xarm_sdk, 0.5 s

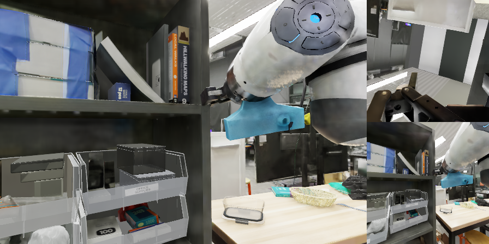R 438 127 515, 79 -61 -10, 59 79 -15, 88. Camera 91 557 449, 78 -63 2, -63 -78 -1
arm.set_servo_cartesian([438.4, 127.3, 515.5, -124.4, 79.6, -161.7])
arm.set_gripper_position(845)

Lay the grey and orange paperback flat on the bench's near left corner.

arm.set_servo_cartesian([436.5, 228.4, 591.6, -175.2, 89.9, -195.3])
arm.set_gripper_position(850)
